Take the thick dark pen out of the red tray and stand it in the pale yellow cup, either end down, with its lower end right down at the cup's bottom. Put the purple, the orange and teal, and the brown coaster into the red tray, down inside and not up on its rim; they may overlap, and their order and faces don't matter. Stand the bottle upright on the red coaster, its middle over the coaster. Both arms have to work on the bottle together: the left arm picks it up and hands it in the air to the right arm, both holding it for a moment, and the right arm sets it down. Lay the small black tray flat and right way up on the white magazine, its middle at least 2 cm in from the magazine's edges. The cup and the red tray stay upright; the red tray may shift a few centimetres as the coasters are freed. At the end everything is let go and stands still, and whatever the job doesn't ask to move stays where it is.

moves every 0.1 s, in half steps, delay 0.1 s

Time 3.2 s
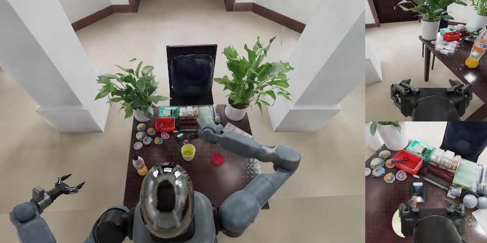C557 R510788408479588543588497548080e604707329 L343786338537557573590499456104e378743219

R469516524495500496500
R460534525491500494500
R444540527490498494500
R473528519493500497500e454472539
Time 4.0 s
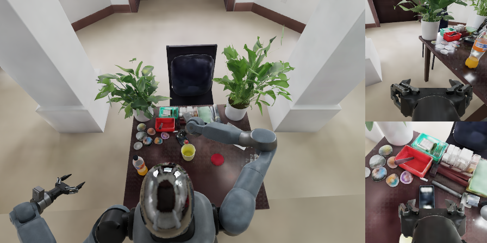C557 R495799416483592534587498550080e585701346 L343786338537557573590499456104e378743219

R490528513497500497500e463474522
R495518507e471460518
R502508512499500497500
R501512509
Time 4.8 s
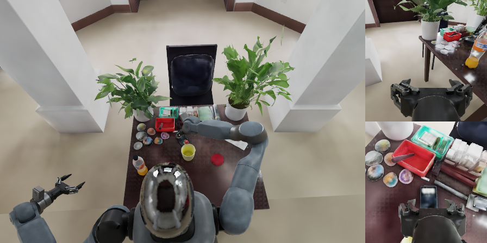C557 R493806418484594531587498550080e574693352 L343786338537557573590499456104e378743219

R498510504e475476509
R500506500e480476507
R504498506
hold
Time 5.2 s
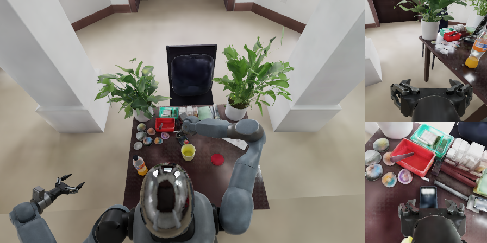C557 R492808419485594530586498550080e571691353 L343786338537557573590499456104e378743219

hold
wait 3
R495516502
R489532506
R487554510
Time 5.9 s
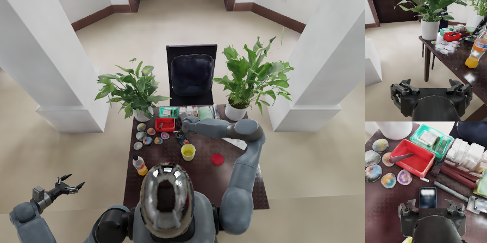C557 R492809420485594530586498550080e570691354 L343786338537557573590499456104e378743219

R489564515e453522515
R494556515e455514514
R498540514
R499528513
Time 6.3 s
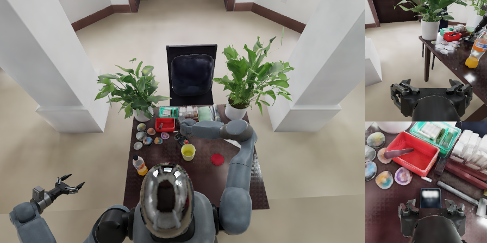C557 R489820422485594530586498550080e563696356 L343786338537557573590499456104e378743219

R499528508
R500518506500500500462
R501508503500500500462e490498503
R502500501500500500472e493494501
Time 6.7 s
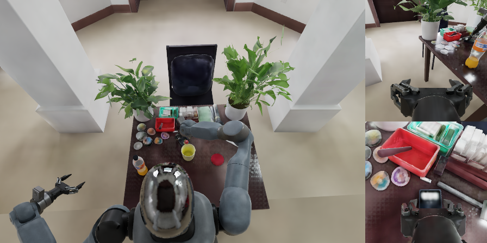C557 R489824423485594530586498550066e560699357 L343786338537557573590499456104e378743219

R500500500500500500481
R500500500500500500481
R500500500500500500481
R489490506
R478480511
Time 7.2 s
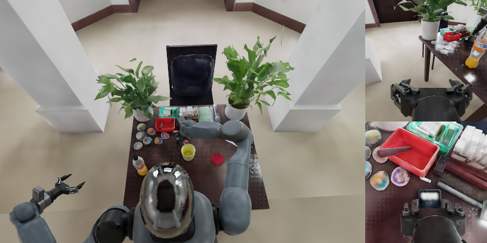C557 R489824423485594530586498550062e559698357 L343786338537557573590499456104e378743219

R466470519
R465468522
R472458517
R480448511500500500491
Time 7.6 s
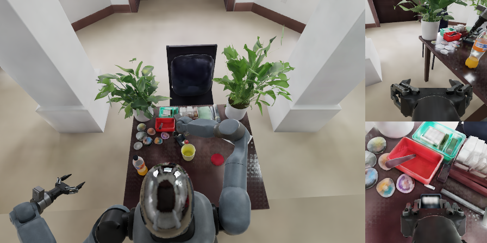C557 R483819426485594530586498550047e555696358 L343786338537557573590499456104e378743219

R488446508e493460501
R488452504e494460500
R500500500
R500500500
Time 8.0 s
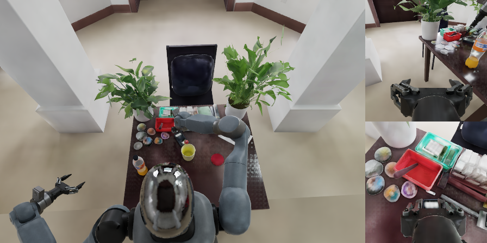C557 R480810428485594530586498550042e554690358 L343786338537557573590499456104e378743219

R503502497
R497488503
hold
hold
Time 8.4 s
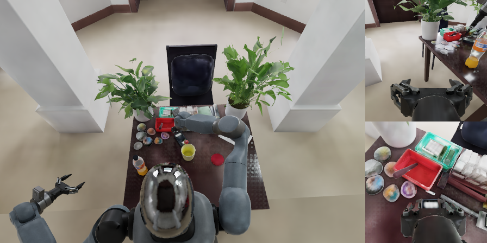C557 R481811428485594530586498550042e554690358 L343786338537557573590499456104e378743219

hold
R506496490500500500537
R515494480500500500537
R521492474499502502528
R521494474499500502509
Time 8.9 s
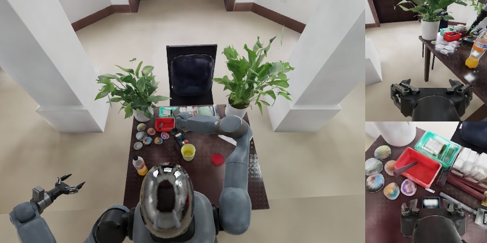C557 R483810426485594530587498550074e556688358 L343786338537557573590499456104e378743219

R520494478e513474495
R516496483e504472495
R512496487
R510500487
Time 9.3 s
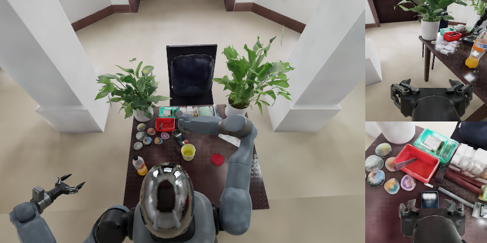C557 R486808422484594530586498550079e560684356 L343786338537557573590499456104e378743219

R513500488
R513498488
R513498490e499480497
R509498493e494480500
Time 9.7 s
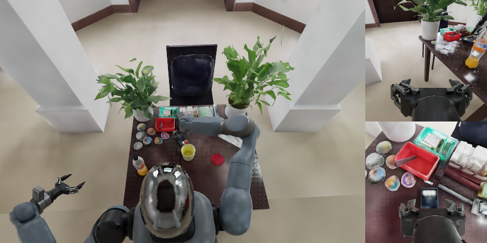C557 R488808420484594530587499550079e562683356 L343786338537557573590499456104e378743219

R504500495
hold
hold
hold
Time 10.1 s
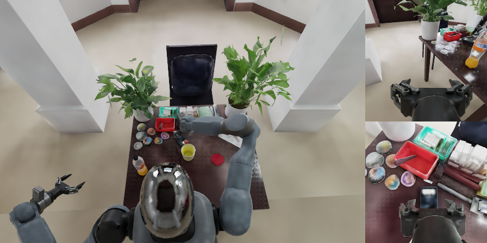C557 R489808419484594530586499550079e561681356 L343786338537557573590499456104e378743219

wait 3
R498516504
R496532505
R495554511
R492564519
R495554517
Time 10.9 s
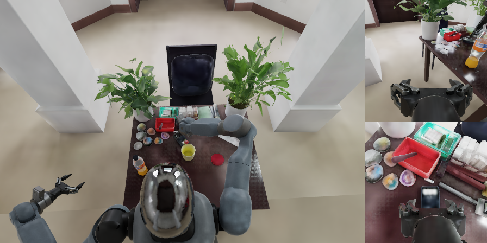C557 R487815420484594529586499551079e558685357 L343786338537557573590499456104e378743219

R498538516
R498528516
R497526514
R501516509501500498463
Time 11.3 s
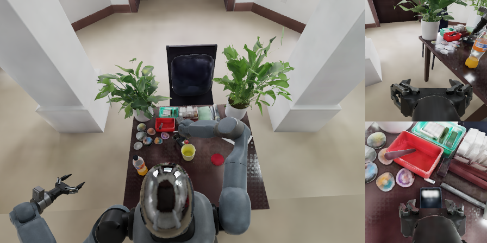C557 R486823422484594529586499550079e554692358 L343786338537557573590499456104e378743219

R501504507501500498463e504514500
R502500505500500500472e509510499
R501500503500502500481
R503500503500500500481
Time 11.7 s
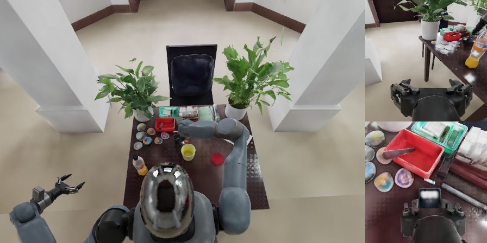C557 R486824423485594529586498550062e554694358 L343786338537557573590499456104e378743219

R502500501500500500481
R498490510
R493480517
R486466523
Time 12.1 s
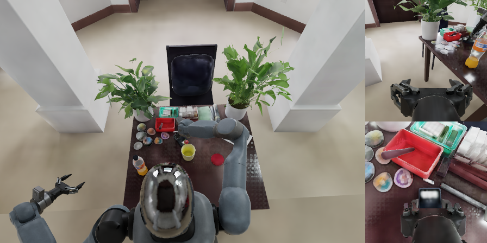C557 R486824424485595529586498550062e553694358 L343786338537557573590499456104e378743219

R483460526
R485452520
R488446513
R493448508
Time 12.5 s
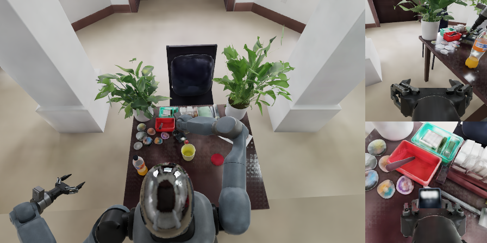C557 R484816427485595529586498550062e552690358 L343786338537557573590499456104e378743219

R496458505
R497476501
R497490501
hold
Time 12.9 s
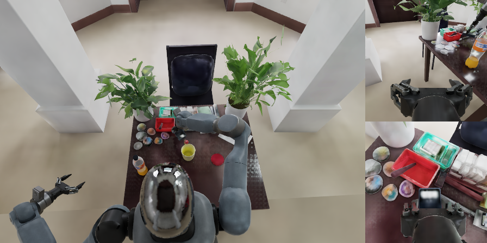C557 R483810428485594530586498550062e553686358 L343786338537557573590499456104e378743219

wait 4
R501476498500498500490
R503456499500496500490
R516438502502492501490 Le489474489
R532436500502490501490 Le486468488
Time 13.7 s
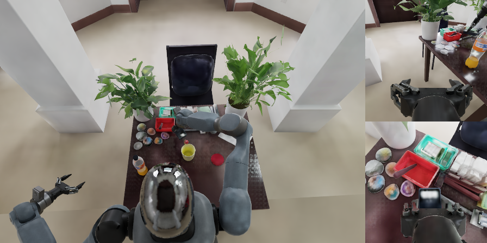C557 R484804428484594529585498552062e555682357 L343786339537557573590499456104e378743219

R543438500500490500490 L502504496
R555456499500492500490e530446480
R565472499500492500490e529450477
R576478499501492498490 Le487468490
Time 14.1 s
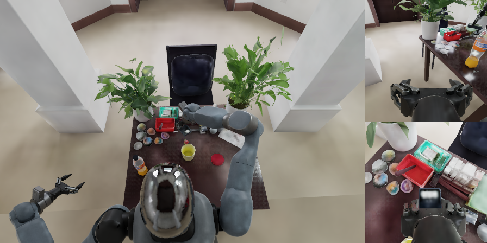C557 R492793428481594528582499558062e563673353 L343786338537558573590499455104e376739218

R554484500 Le483464489
R553494498501494498490 L501504498
R561500495501492498490e513468484
R580502500501494498490e514464482
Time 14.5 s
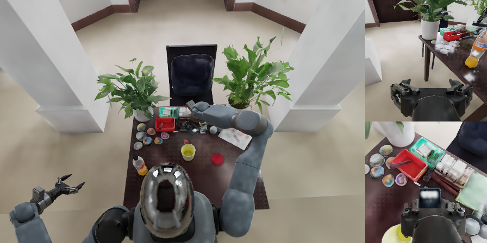C557 R504791427480594527579499562062e569668350 L343786338537558573590499456104e375736217

R556498501 Le490474494
R556500499500496500490 Le488472493
R564500498500494500490
R582502501501496498490e518480483
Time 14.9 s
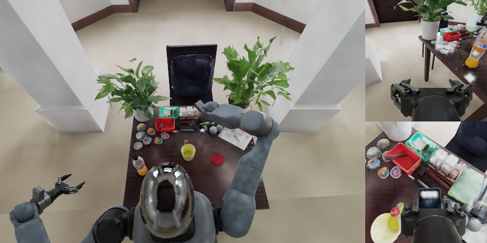C557 R516791427479594526576499565062e573664347 L343786338537558573590499455104e374733216

R554500500e497476490
R558498502501494498490
R563498500500492500490
R583500504501496498490 Le491480496
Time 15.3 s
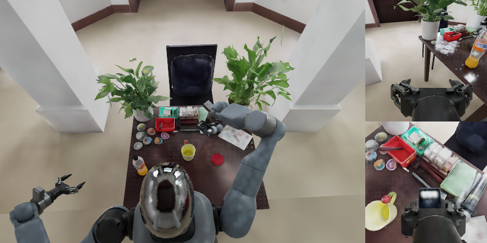C557 R528791426478594525573499568062e576661344 L343786338537557573590499456104e374733216

R559498505 Le491480496
R555498503502496501490
R564498502502492501490
R585500502501494498490e521498487
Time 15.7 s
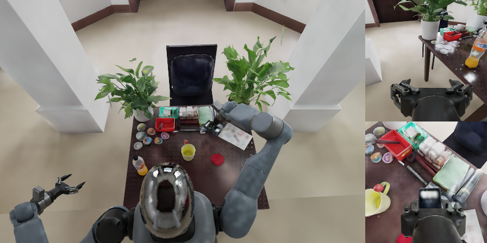C557 R540791426477594524570499571062e581661341 L343786338537558573590499455104e373731216

R557496504
R559496505501498498490 L513500501501502498500
R566498503500494500490 L526500500503506499500
R585500504503494499490 L534500501503508499500
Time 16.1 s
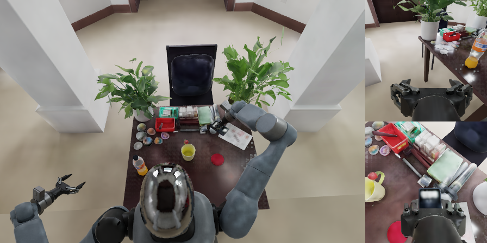C557 R552791425476594523567499574062e584662339 L345786339538557573589499455104e373731215

R559502503 L526500500501506498500e498488495
R556510499501498498490 L541500500503510497500e499488493
R563516500500494500490e527530492 L560500501506514496500
R582524501501494498490e533538492 L573502502507516494500
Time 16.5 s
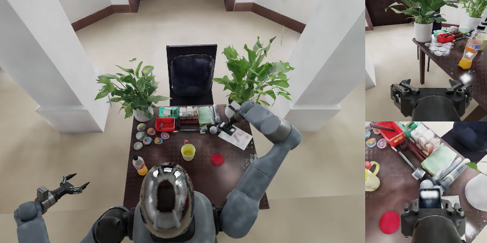C557 R565792425475594523564498577062e588664337 L352786339543555572586499449104e373730215

R554516505 L549500501504510495500
R537528504 L551498501503510497500
R538546503500496500490 L566498503506514496500
R549562496 L579500502507518494500e499494497
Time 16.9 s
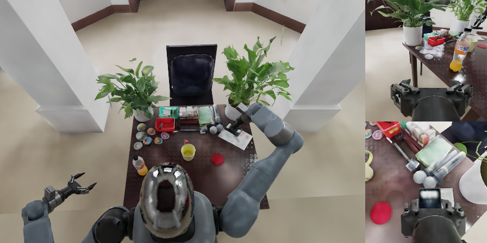C557 R575797425474594523562498578062e592670337 L364786339551551569581498442104e374730214

R536542502 L556498501506512496500e494488498
R521544502501498498490 L553502502503512497500
R509554504 L566502503506516496500
R509570499e503560510 L578500506507518494500
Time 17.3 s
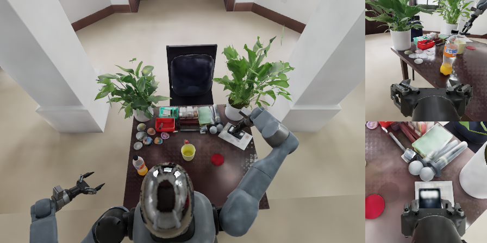C557 R581808425475594522561498579062e592678339 L376787339559547566575498434104e374730214

R506548502e507546505 L554498505506512496500
R505532504 L552502510505512498500
R504526506 L562508517506516496500e483500521
R501532503 L574510519507518494500e478500528
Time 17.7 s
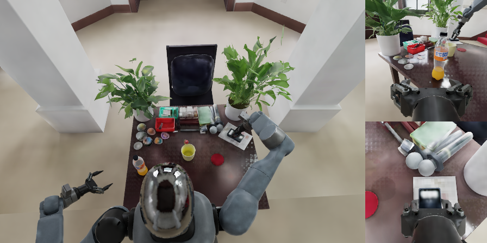C557 R582817425475594522561498579062e592686341 L388788340567542561568499427104e373731216

R501522503 L549506512504512495500
R501516503 L543508516503512497500
R500512506 L545510523505512498500
R498512504 L543512522505512498500
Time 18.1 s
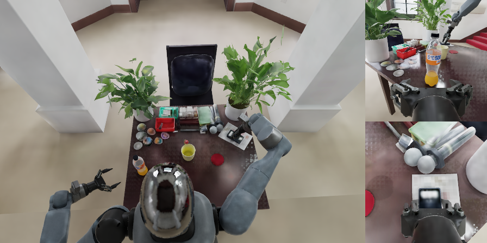C557 R582822425475594522561498579062e592689342 L400790343574538555560500420104e370732221

R498508504 L534512516503510497500
R498506504 L526508515503506497500
R498504504 L514504508
R498502504500500500522 L510504506503502499500
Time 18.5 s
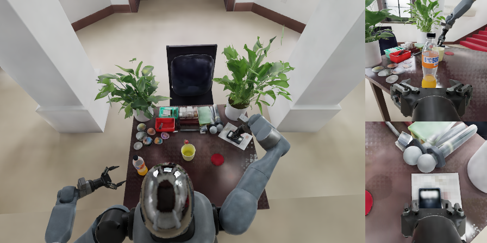C557 R582823425475594522561498579062e591691342 L406792346578536552555500417104e368735226

R499500502500500500523 L511506509503504499500
R499500502500500500519 L511506509
R499500502500500500506 L508504507500504500500
L510504506
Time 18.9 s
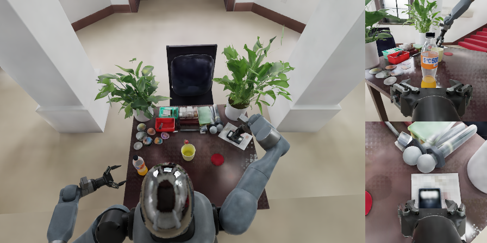C557 R582824425475594522561498579083e591691343 L409793348579534550553501415104e368736228

L510504508502504501500
L510506506
L504502506
hold
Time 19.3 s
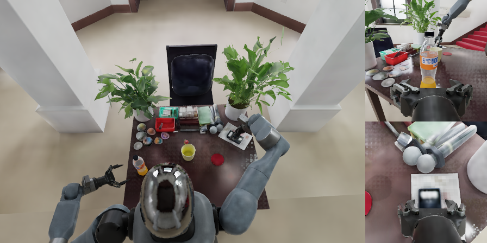C557 R582824425475594522561498579083e591691343 L411793349580534549551502414104e367737230

hold
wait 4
R500480496503498503500 L514506508501500498492
R499460491504496506500 L529512518501500498492
R498440484504494510500 L546518525500500500494
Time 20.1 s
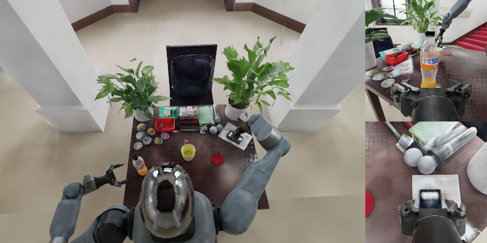C557 R581821425473594522560498580083e592689341 L412794350580534549551502414100e367738231

R490434477504492512500 L553518528
R490434477504494510500 L555516529
R476438473506494511520e545466449 L546514525
R466442467505492513520e546472445 L539510520
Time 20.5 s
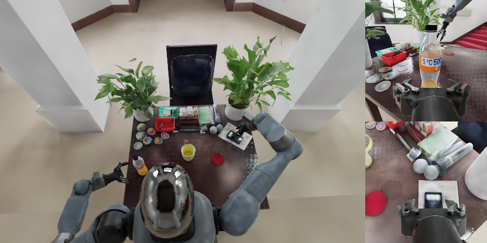C557 R580808421465591524557500582086e599681335 L422799356580535549552502414097e368743235

R458442466505494515515 L536510519
R470460479504496510500 L523506512
R466466477505494509500 L519504508
R459464468505494509500 L520506510
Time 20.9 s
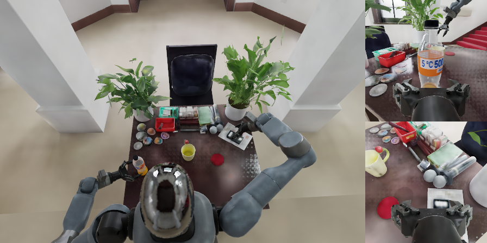C557 R573798416457587526554501584102e606676326 L427801359580534549551502414097e369746238

R448454464504494510500 L523506512
R465472470501494507500 L516502509
R466472471503494508500e526502463 L507500503501500498460
R460464466504494510500e532506453 L504500500501500498460
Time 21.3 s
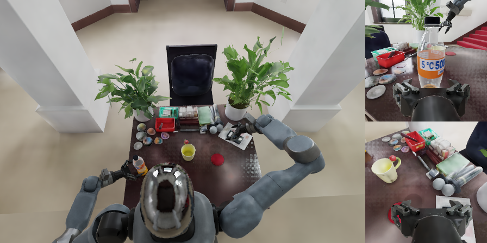C557 R565791411451583526550502586102e610673319 L430802361580534549551502414092e370748239

R445454465505494513500 L503500499500500500460
R460468477505496509500 L503500499500500500466
R463468474503496508500 L503500499500500500478
R457462467504494510500 L503500499500500500478
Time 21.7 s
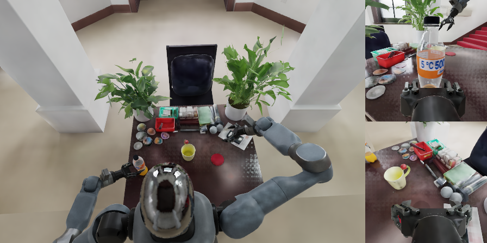C557 R557784405445579528548503588102e615674311 L430802361580534549552502414057e370748239

R448454464505492513500 L503500499500500500478
R464472472503494508500 L500500500
R464472472503494508500e518516466
R460464466504494510500e522522457
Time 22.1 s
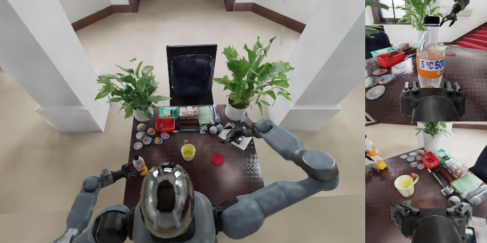C557 R549777400439574527544503590102e618674304 L430802361580534549551502414057e371748239

R448454464505494513500
R462468476503496508500
R462468476505494509500 L500488500
R456460469506494511500 L500478500
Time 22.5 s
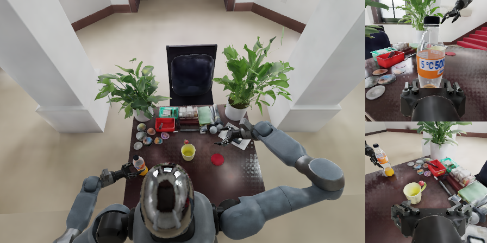C557 R541770394433569527541504591102e621678298 L430802361580534549552502414057e370748239

R448452464506492511500 L502470501
R463468474503494508500 L499478502
R451456467506494511500e514530467 L499456502
R433438453508492516500e516542455 L500432500
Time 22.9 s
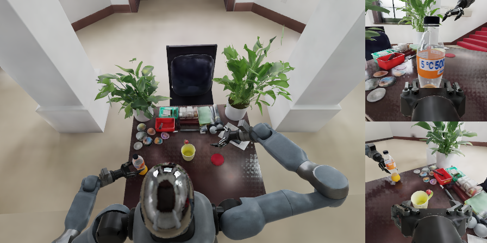C557 R533762388427563527537503593102e623681292 L430797361580534549552501414057e370747238

R428438449508490516500 L503434503
R440452456505492513500 L504458500
R446454463506492511500 L503472499
R462468476505494509500 L500480500e501500498
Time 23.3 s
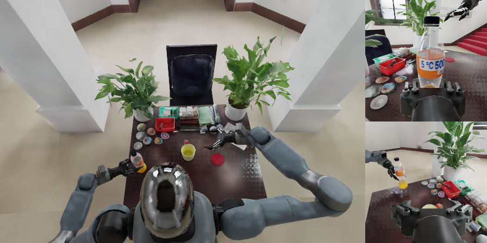C557 R521751380420555525532503595102e625686286 L430788361580534549552501414057e368743236

R456476482504496510500 L502488501
R443478481505494513500 L502494501
R430476471505490513500 L502496501
R454486481503494508500 L501496503
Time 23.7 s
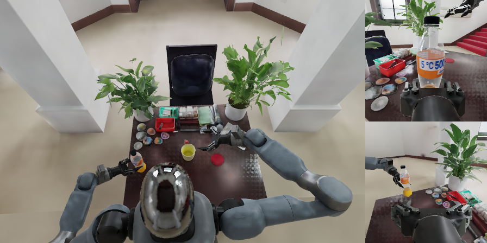C557 R511745376415547524528502596102e625686287 L430786361580534549552501414057e368743236

R456498491503494508500e494496526 L501496503
R451504499505496509500e490494539
R451508497503496508500
R459506494501496507500
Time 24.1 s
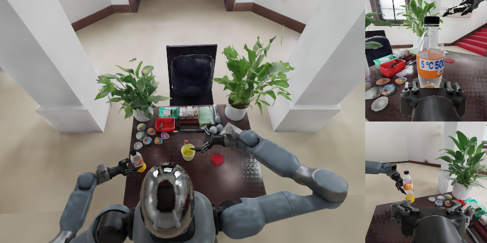C557 R501745375412541523525500597102e624684293 L430786361580534549552502414057e368743236

R467504495502496505500
R482502497
R486504498501498503500
R484504502
